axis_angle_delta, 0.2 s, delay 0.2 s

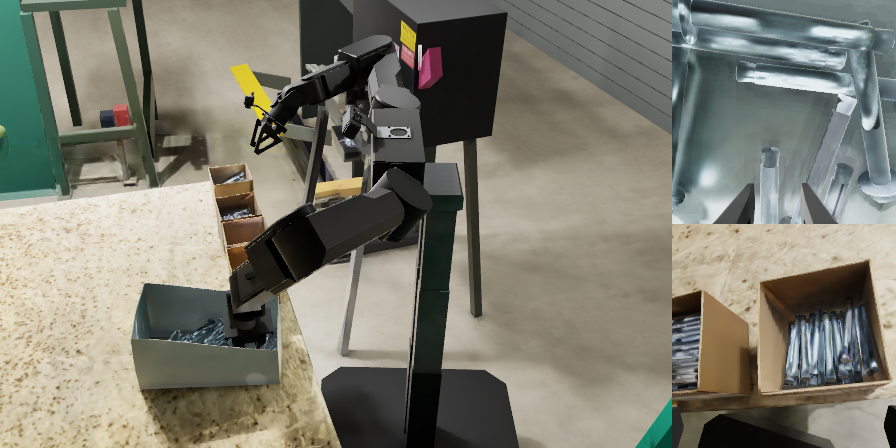R 475 -296 190, 59 37 -72, 24 -93 -29, 99. L 423 332 35, 2 -18 -98, -98 -21 1, 22. Base. Camera 197 1556 1203, 3 -83 -56, -100 -3 0

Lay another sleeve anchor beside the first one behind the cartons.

right position: 0.0 0.0 0.0; rotation: -0.66 -0.36 -0.66 0.1; gripper: 9.9
left position: -0.1 0.0 -1.0; rotation: -0.96 -0.05 0.26 0.2; gripper: 2.3
